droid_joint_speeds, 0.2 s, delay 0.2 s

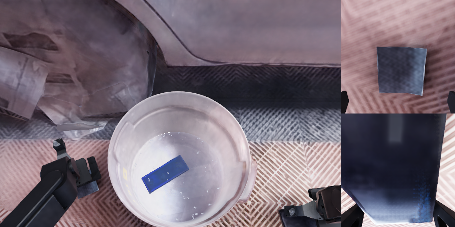R joints -51 46 105 -52 -13 41 20, 350 -475 88, -3 -26 -97, 100 3 -4, 69. L joints 27 -14 -43 56 52 46 -54, 437 216 69, 10 5 -99, 42 -91 -1, 99. Camera 273 -62 896, 42 1 -91, 2 -100 0

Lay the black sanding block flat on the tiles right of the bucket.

[0.06, -0.11, 0.03, 0.20, 0.02, -0.05, -0.10, 0.49, 0.00, 0.00, 0.00, 0.00, 0.00, 0.00, 0.00, 0.00]
